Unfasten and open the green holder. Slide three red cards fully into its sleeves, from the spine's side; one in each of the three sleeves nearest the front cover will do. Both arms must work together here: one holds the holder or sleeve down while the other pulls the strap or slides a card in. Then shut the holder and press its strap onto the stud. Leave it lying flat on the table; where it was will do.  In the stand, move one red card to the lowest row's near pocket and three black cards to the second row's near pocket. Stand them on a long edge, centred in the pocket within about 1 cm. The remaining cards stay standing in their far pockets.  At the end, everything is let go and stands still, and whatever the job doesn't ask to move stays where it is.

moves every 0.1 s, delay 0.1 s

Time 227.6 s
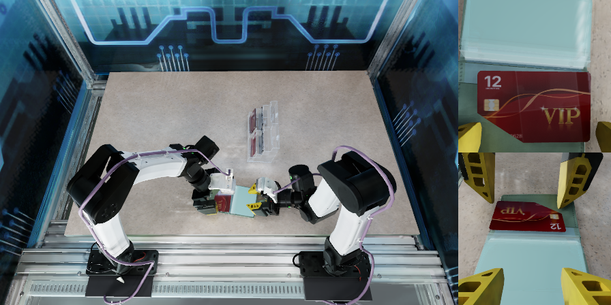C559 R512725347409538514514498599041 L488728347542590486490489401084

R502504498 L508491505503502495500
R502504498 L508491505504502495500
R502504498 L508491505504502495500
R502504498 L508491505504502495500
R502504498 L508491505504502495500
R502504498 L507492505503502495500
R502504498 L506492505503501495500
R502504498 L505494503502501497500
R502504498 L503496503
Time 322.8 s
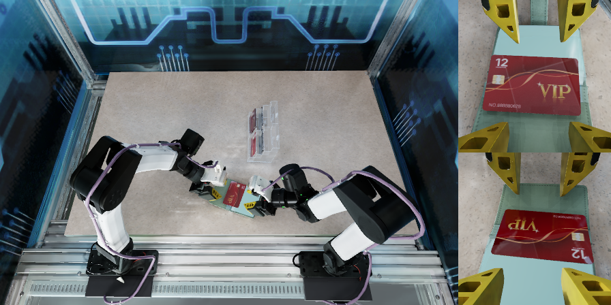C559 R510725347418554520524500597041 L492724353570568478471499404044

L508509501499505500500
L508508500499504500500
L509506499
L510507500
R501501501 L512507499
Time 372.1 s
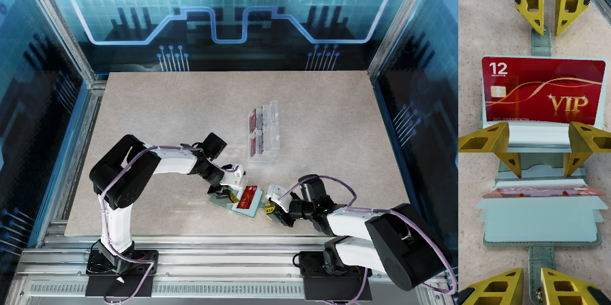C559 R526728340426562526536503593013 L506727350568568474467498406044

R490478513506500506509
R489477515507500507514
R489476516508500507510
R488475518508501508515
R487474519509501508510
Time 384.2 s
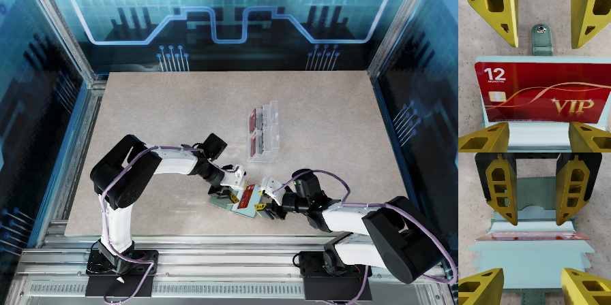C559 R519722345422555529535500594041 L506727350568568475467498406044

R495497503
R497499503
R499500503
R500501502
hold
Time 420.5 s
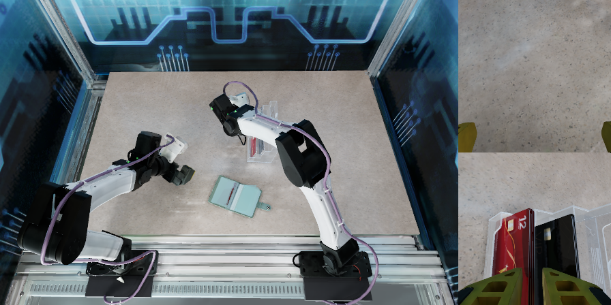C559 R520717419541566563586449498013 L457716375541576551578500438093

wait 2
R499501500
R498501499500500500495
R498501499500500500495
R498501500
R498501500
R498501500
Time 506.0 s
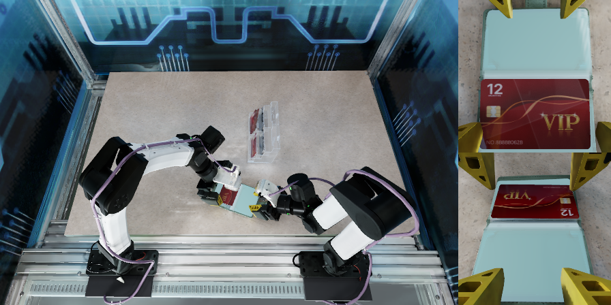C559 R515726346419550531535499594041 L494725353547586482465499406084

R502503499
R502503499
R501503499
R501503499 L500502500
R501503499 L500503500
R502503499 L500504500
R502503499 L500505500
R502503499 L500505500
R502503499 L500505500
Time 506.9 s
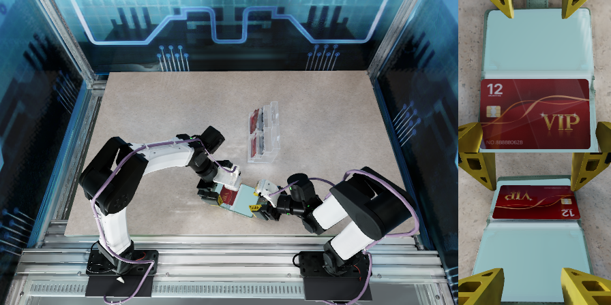C559 R515726346419550531535499594041 L495725353547586482465500406084

R502503499 L500504500
R502503499 L500503500
R501503499 L500503499
R501503499 L500502500
R502503499 L500501500
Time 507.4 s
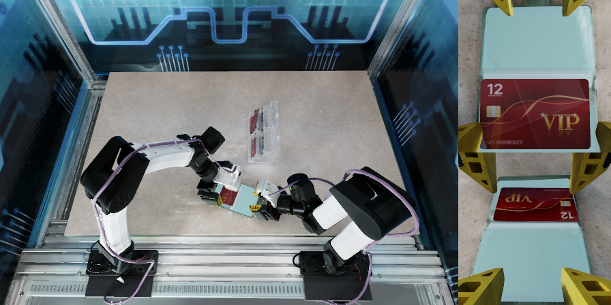C559 R515726346419550531535499594041 L494726353547586482465499406084

R502503499
R502503499
R501503499
R501503499 L500501500
R502503499
R502503499
R502503499
R501503499
R501503499
R502503499
R502503499
R502503499
R501503499
R502503499
R502503499
R502503499
R501503499 L501500500
R501503499 L502500500
R501503499 L502499500
R502503499 L502499500
R502503499 L502498500
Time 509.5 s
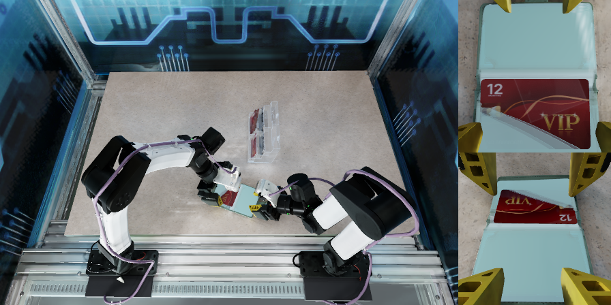C559 R515726346419550531535499594041 L494727353547587482465499406084

R502503499 L502498500
R502503499 L502498500
R502503499 L502498500
R502503499 L502498501
R501503499 L501498501
R501503499 L501498502
R501503499 L501498501
R502503499 L501498501
R502503499 L501498501
R502503499 L501498502
R502503499 L501498501
R502503499 L501498501
R501503499 L501499501
R501503499 L501498501
R502503499 L501498502
R502503499 L501499501
R502503499 L501499502
R501503499 L501499501
R502503499
R502503499
R502503499
R501503499 L501499501
R501503499 L501499500
R501503499 L502499500
R502503499
R502503499 L502500499
R502503499 L501500498
R502503499 L501500498
R502503499
R502503499
R501503499
R501503499
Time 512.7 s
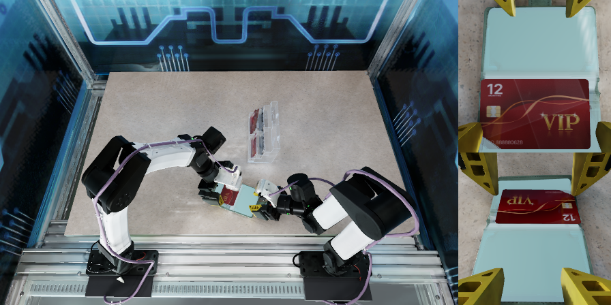C559 R515726346419550531535499594041 L495726353547586482466499406084

R501503499
R502503499
R502503499
R502503499 L501501499
R502503499
R502503499 L502501499
R501503499
R501503499
R502503499
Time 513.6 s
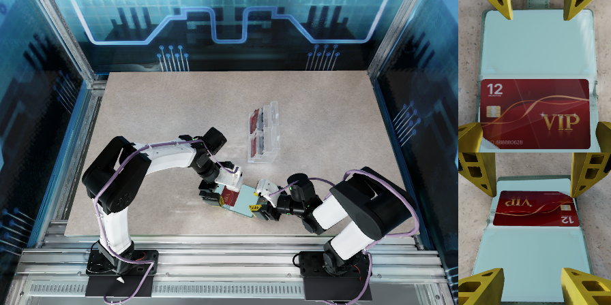C559 R515726346419550531535499594041 L496726353547587482466499406084

R502503499
R502503499
R501503499
R502503499
R501503499
R502503499
R501503499 L499502499
R502503499 L499502499
R502503499 L499502499
R502503499 L499502499
R501503499 L499502499
R501503499 L499502499
R501503499 L499502499
R502503499 L499502499
R502503499 L499501499
R502503499
R502503499
R502503499
R501503499
R501503499
R502503499
R502503499
R502503499
R501503499
R501503499
R502503499
R502503499
R502503499
R501503499
R502503499
R502503499 L500501499
R502503499 L501500499
R501503499
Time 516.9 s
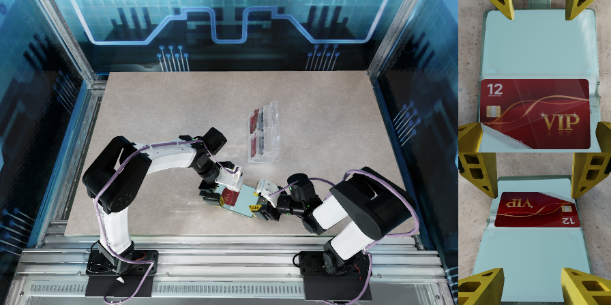C559 R515726346419550531535499594041 L496727353547586482466499406084

R501503499
R501503499
R502503499
R502503499
R502503499
R502503499
R502503499
R501503499 L501500500
R501503499
R501503499 L502500500
R502503499 L502500500
R502503499 L502500500
R502503499 L502499500
R501503499 L502500500
R501503499 L502499500
R502503499 L502499500
R502503499 L502499500
R502503499 L502499500
R502503499 L502499500
R502503499 L502499500
R501503499 L502499500
R501503499 L502499500
R501503499 L502499500
R502503499 L502499500
R502503499
R502503499
R502503499
R502503499
R501503499
R501503499
R502503499
R502503499
R502503499
R501503499
R502503499
R502503499
R502503499 L501499501
R501503499 L498498502
R501503499 L498497503
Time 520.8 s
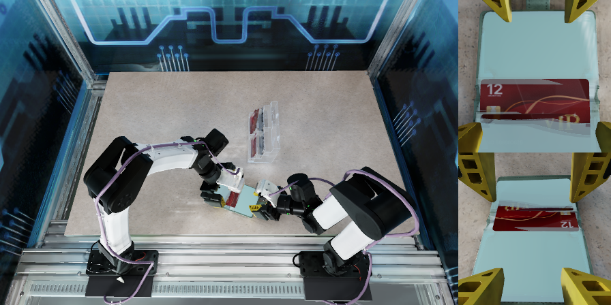C559 R515726346419550531535499594041 L496727352546587482466499406084

R501503499 L497497503
R502503499 L497497503
R502503499 L497497503
R502503499 L497497503
R502503499 L497497503
R502503499 L498497502
R501503499 L498498501
R501503499 L499497501
R501503499 L499498501
R502503499 L499498501
R502503499 L499498501
R502503499 L500498501
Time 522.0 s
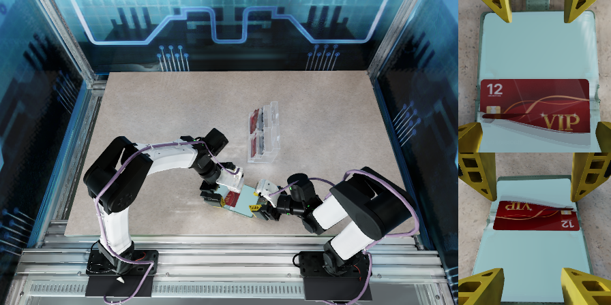C559 R515726346419550531535499594041 L496727353547587482465499406084

R501503499
R501503499
R502503499
R502503499 L499499501
R502503499 L497500501
R501503499 L497500501
R501503499 L498500501
R501503499 L498501500
R502503499 L498501499
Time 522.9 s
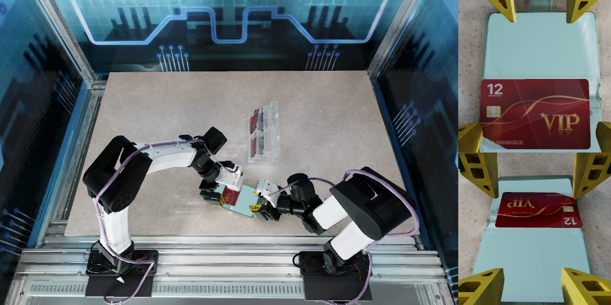C559 R515726346419550531535499594041 L496726353548586482465499406084

R502503499 L498501499
R502503499 L498501499
R501503499 L498501499
R501503499 L498501499
R502503499 L498501499
R502503499 L498501499
R502503499 L498501499
R501503499 L498501499
R501503499 L498501499
R501503499 L498501499
R502503499 L498501499
R502503499 L498501500
R502503499 L498501500
R501503499 L498501500
R502503499 L498501500
R502503499 L498501500
R502503499 L498501499
R501503499 L498501499
R501503499 L498501499
R501503499 L499502499
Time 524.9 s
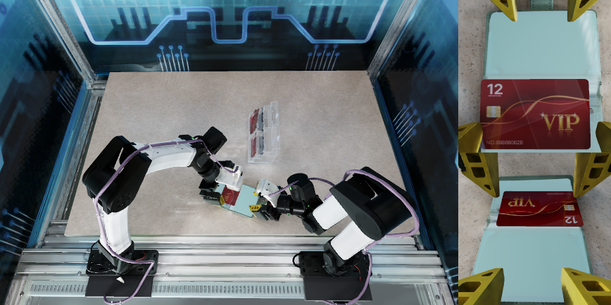C559 R515726346419550531535499594041 L496726353547586482465500406084

R502503499 L499502498
R502503499 L500501498
R502503499 L501500498
R501503499
R501503499
R501503499
R502503499
R502503499
R502503499
R501503499
R501503499
R501503499
R502503499 L501499499
R502503499 L502499499
R502503499 L502499499
R501503499
R501503499
R502503499
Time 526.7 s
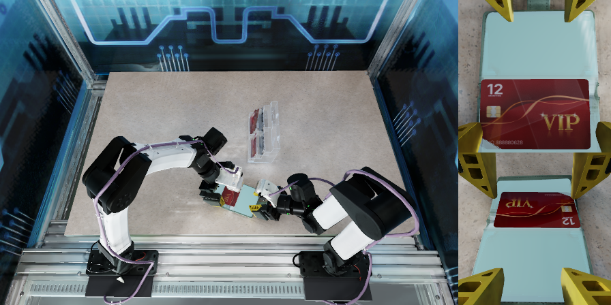C559 R515726346419550531535499594041 L496726353547586482465500406084

R502503499
R502503499
R501503499
R501503499
R501503499
R502503499 L501499500
R502503499 L502499500
R502503499 L502499500
R501503499 L502499500
R501503499 L502499500
R501503499 L502499500
R502503499 L502499500
R502503499 L502499500
R502503499 L502499500
R501503499 L502499501
R501503499
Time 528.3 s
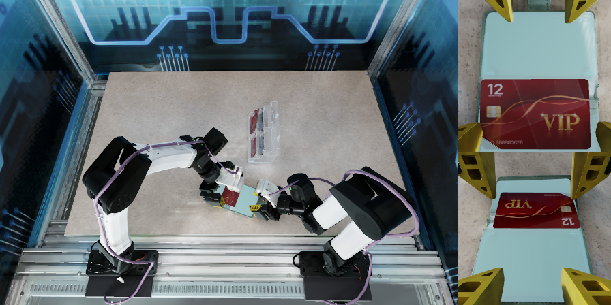C559 R515726346419550531535499594041 L496726353546587482466499406084

R501503499 L502499501
R502503499
R502503499
R502503499
R501503499
R501503499
R502503499
R502503499 L502499501
R501503499 L502499500
R501503499 L503499500
R501503499 L503499500
R502503499 L503499500
R502503499 L502499500
R502503499 L502499500
R502503499 L502500500
R501503499
R501503499
R501503499
R502503499
R502503499
R502503499
R501503499 L502500499
R501503499 L502500499
R501503499 L503500499
R502503499 L503500499
R502503499 L502501499
R502503499 L500502499
R501503499 L499503499
R501503499 L498504498
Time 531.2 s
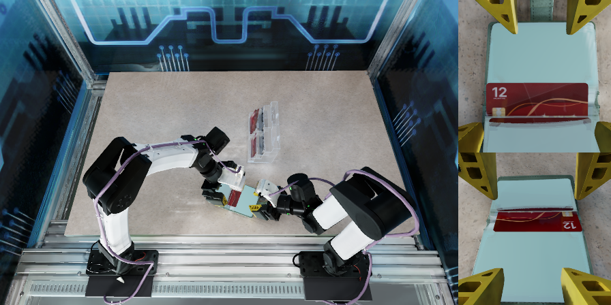C559 R515726346419550531535499594041 L498725353548586482466500406083

R501503499 L495506498500500503508
R502503499 L494506499
R502503499 L500500500500500500500
R502503499 L500500500500500500508
R501503499
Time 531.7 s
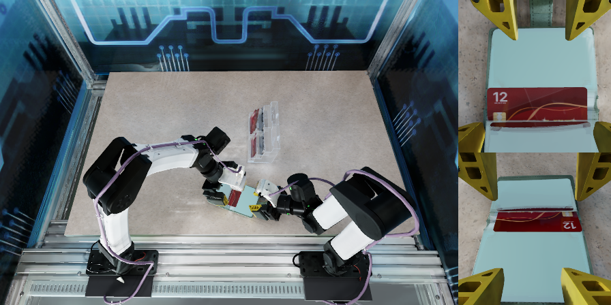C559 R515726346419550531535499594041 L499724352549585482465500406081

R501503499
R501503499
R502503499
R502503499 L500495500500500499500
R501503499 L499490500499500498500
R501503499 L496489501495500489490
R501503499 L494488502492500480490
R502503499 L490489503490501474482
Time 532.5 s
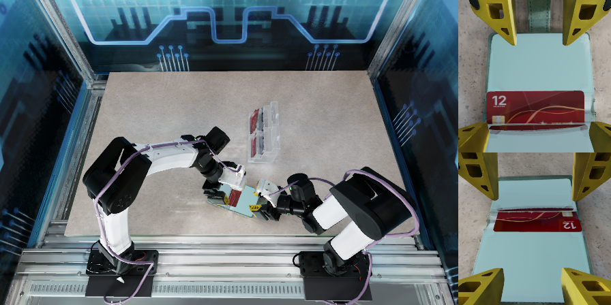C559 R515726346419550531535499594041 L499724352553583480466499406072

R502503499 L489492500489502470486
R502503499 L494493498490503469485
R501503499 L497496495491504469492
R501503499 L499503494491504472492
R501503499 L500506493492504474495
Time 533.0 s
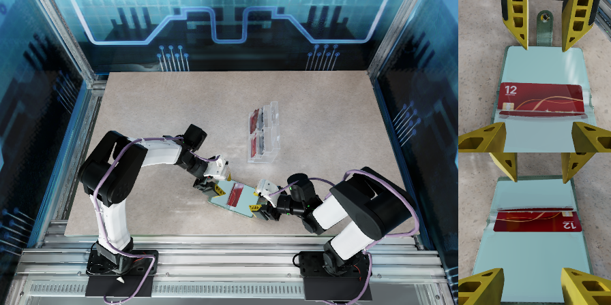C559 R515726346419550531535499594041 L496722355576558472468496405048

R502503499 L501503495496503481500
R502503499 L500499495499502487500
R501503499 L499496496500502492500
R501503499 L497498496500501495500
R502503499 L496500496499501497500
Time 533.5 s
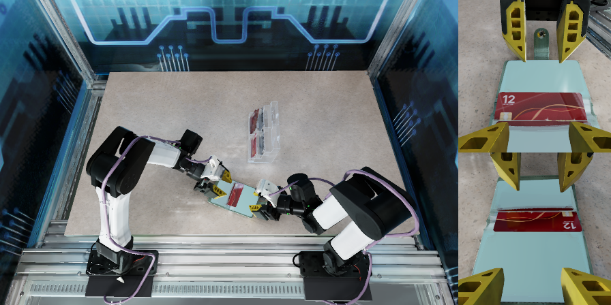C559 R515726346419550531535499594041 L497723354585542468465498406045

R502503499 L495501496
R501503499 L495502496
R501503499 L496503496
R502503499 L498503497
R502503499 L499502498
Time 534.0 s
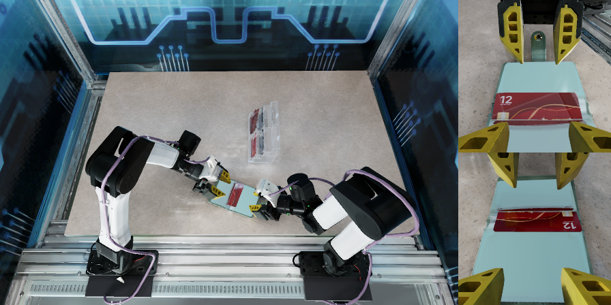C559 R515726346419550531535499594041 L496723354586540467465499406045

R501503499 L499502499
R501503498
R501503499 L500504500
R502503499 L500507501
R502503499 L500506501
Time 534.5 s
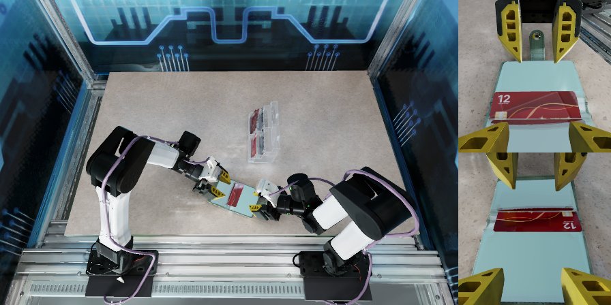C559 R515726346419550531535499594041 L496724353585540467464498407045

R502503499 L500505501
R502503499 L501504502
R502503499 L501505502
R501503499 L501505502
R501503498 L501503501
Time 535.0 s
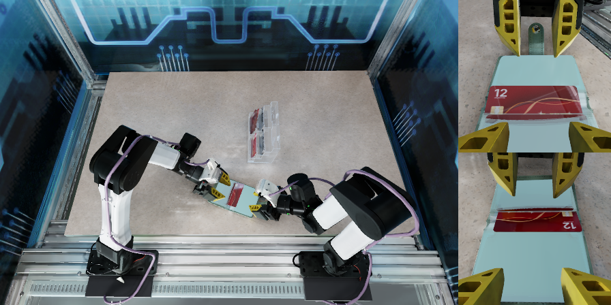C559 R515726346419550531535499594041 L496726353585540466464497407045

R501503499 L500503501
R502503499 L500503501
R502503499 L500503501
R502503499 L500503501
R501503499 L500503501
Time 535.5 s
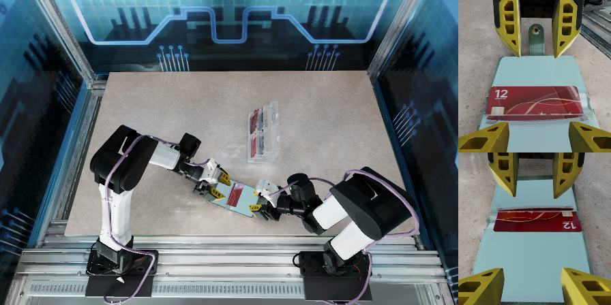C559 R515726346419550531535499594041 L496726353586539466464498407045

R502503499 L500503501
R501503499 L500503501
R501503499 L500503501
R501503499 L499503501
R502503499 L500503501
R502503499 L499503500
R502503499 L499503501
R501503498 L499502501
R501503499 L499502501
R501503499 L499502500
R502503499 L500502501
R502503499 L500502501
R502503499 L500502501
R502503499 L500502501
R501503499 L500502501
R501503499
R501503498 L500502501
R502503499 L501501500
R502503499 L502501500501499501500
R502503499 L503501499502499501500
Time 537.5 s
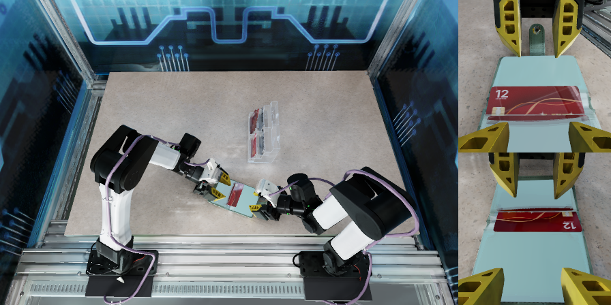C559 R515726346419550531535499594041 L496726353586539466464498407044

R501503499 L503500498
R501503499 L502499499
R501503499 L502499499
R502503499 L502499499
R502503499 L502499499
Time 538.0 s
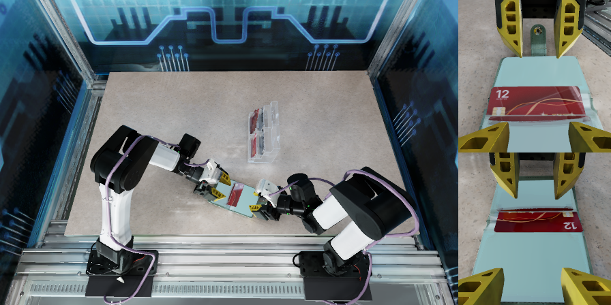C559 R515726346419550531535499594041 L496726353586538467465499406044

R502503499 L502499499
R501503498 L502499499
R501503499 L501499498
R501503499 L501499498
R502503499 L502499498502500502500
R502503499 L503499498503500501500
R502503499 L504499497503500501500
R501503499 L505498497504500501500
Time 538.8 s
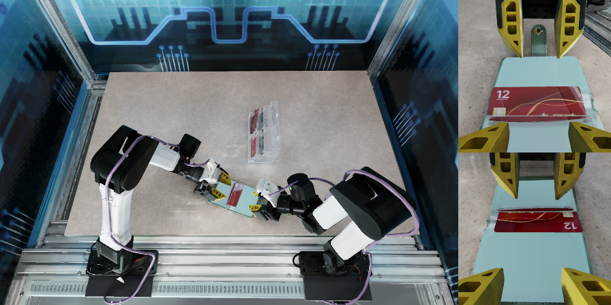C559 R515726346419550531535499594041 L496726353587538467465499406044

R501503499 L505498497503500502500
R501503499 L504498497503500502500
R502503499 L504498497503500502500
R502503499 L503498497503500502500
R502503499 L503498497503500502500
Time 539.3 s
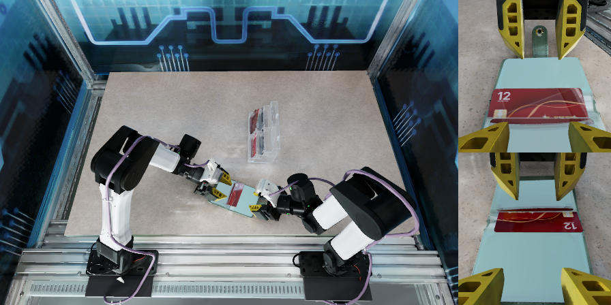C559 R515726346419550531535499594041 L497726354587538468465500406044

R501503499 L503498497503501502500
R501503499 L503498497503501502500
R501503499 L503498497503501502500
R502503499 L503497497503501502500
R502503499 L504497497503501502500
R502503499 L504496496504501502500
R501503499 L505495496504501502500
R501503499 L504495496503501502500
R501503499 L504495496503501502500
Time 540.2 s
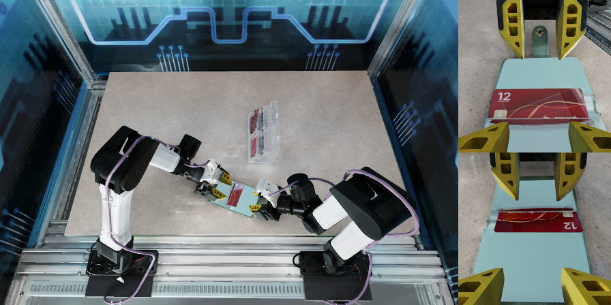C559 R515726346419550531535499594041 L497726354587538468466500406044

R501503499 L504495496503501502500
R502503499 L504495496503501502500
R502503499 L504495496503501502500
R502503499 L504495496503501501500
R501503498 L503495496503501501500
R501503498 L503495496503501501500
R501503499 L502493497
R502503499 L501492497
R502503499 L499490498502501501500
R502503499 L498488499
R502503499 L498488499
R502503499 L499488498
R501503499 L500489498
R501503499 L500489498
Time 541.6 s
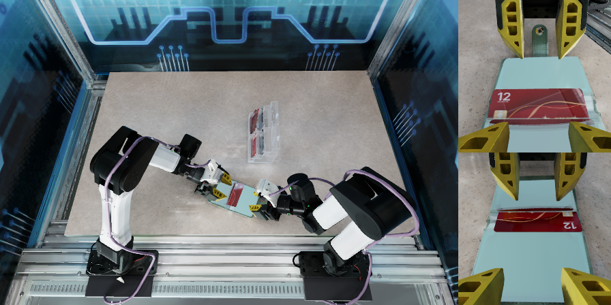C559 R515726346419550531535499594041 L497726353586539468465501406044

R501503499 L499489498
R501503499 L499488498
R502503499 L500489499
R502503499 L501490499
R502503499 L503490500
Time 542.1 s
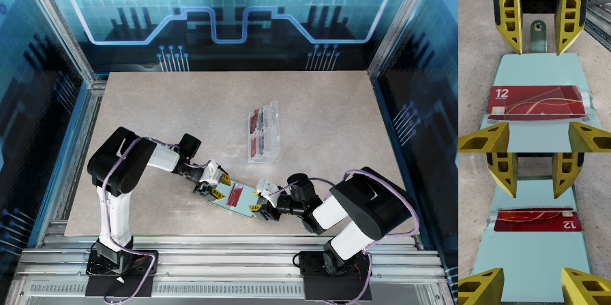C559 R515726346419550531535499594041 L496726353585543469466500406044

R501503499 L503490501500501496500
R501503499 L504490502501501496500
R501503499 L504491502501501496500
R501503499 L504492502501501496500
R502503499 L503494501500501497500
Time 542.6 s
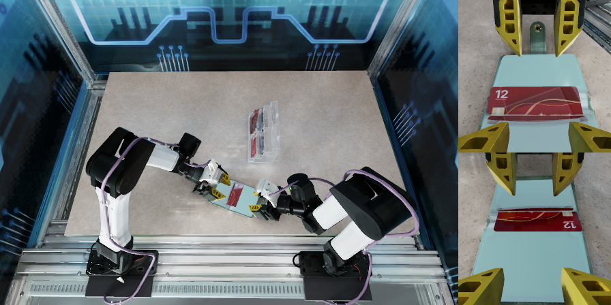C559 R515726346419550531535499594041 L496725353585543469466500406044

R502503499 L502495500500501497500
R502503499 L502496500
R501503498 L501497500
R501503498
R501503499
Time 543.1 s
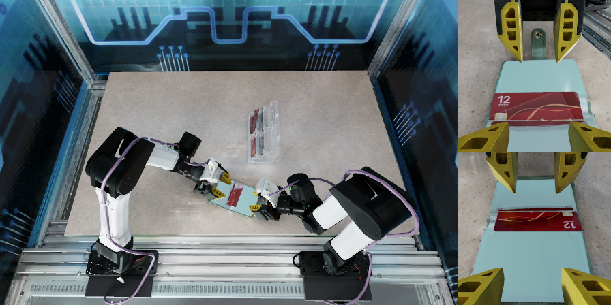C559 R515726346419550531535499594041 L496724353585541468465500406044

R502503499
R502503499
R502503499 L497500502501500501500
R502503499 L493501503501499502500
R502503499 L491501503501500503500
R501503499 L488502502500499505500
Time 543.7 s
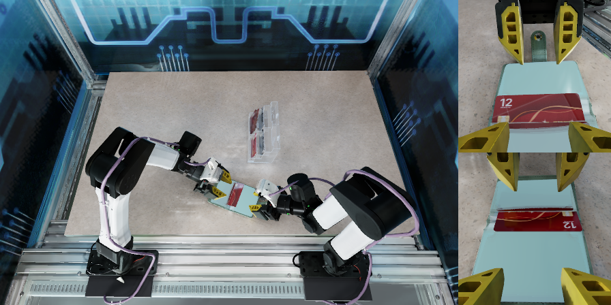C559 R515726346419550531535499594041 L497723354586541468464503407044

R501503499 L488503502500499505500
R501503498 L488505501499499506500
R501503499 L489507501499499506500
R502503499 L491510500499499506500
R502503499 L493513499499498506500
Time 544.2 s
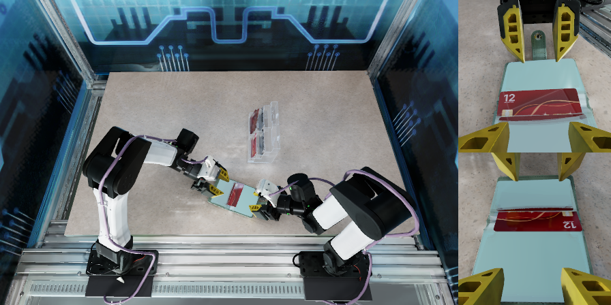C559 R515726346419550531535499594041 L495722355585541468463504407044

R502503499 L494513499498498506500
R501503499 L494513499498498506500
R501503499 L494513499498498506500
R501503499 L494513499498498506500
R502503499 L494513499498498506500
R502503499 L494512499498498506500
R501503499 L494512498498498505500
R501503498 L495510498498499504500
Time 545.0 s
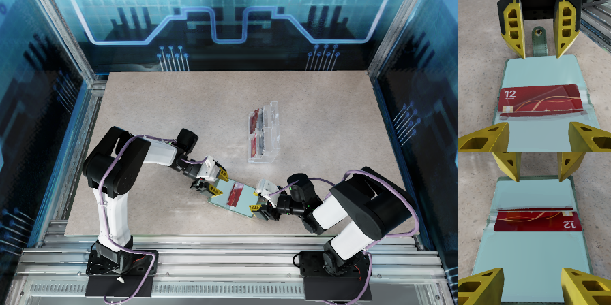C559 R515726346419550531535499594041 L494722355585543469464504407044

R501503498 L496508497497499503500
R502503499 L496507496497500502500
R502503499 L497506496497500501500
R502503499 L498505496
R501503499 L499505496
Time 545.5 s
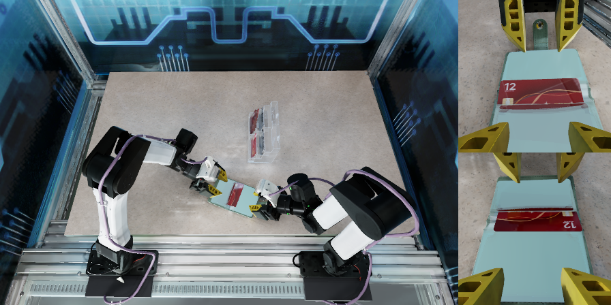C559 R515726346419550531535499594041 L493724355584545470465503406044

R502503499 L499503497
R502503499 L500501498
R502503499
R501503498
R501503498
R501503499 L501500499
R502503499 L501501499
R502503499 L501502499
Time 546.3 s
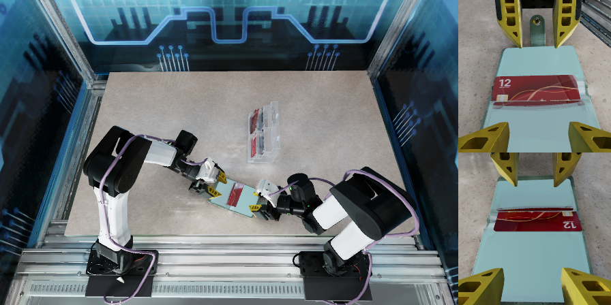C559 R515726346419550531535499594041 L493725354583546469465501406044

R502503499 L502502500
R502503499 L502501501
R501503499 L503500502
R501503498 L503499502
R501503499 L503499502
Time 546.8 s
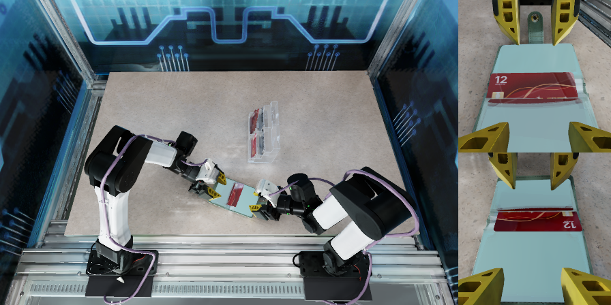C559 R515726346419550531535499594041 L492726354583546468465500406044

R502503499 L503498502
R502503499 L503498502
R502503499 L503498502
R502503499 L502499501
R501503499 L501499501
R501503499
R501503499
